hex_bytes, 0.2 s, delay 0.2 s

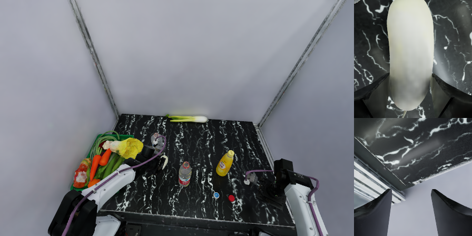R 460 741 195, 8 99 8, 51 -11 85, 52. L -100 785 366, 36 80 49, 87 -9 -49, 50. Camera 868, 1 72 70, 100 -1 0

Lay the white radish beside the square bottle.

8008008008008008006898818698EF8927F1781E74
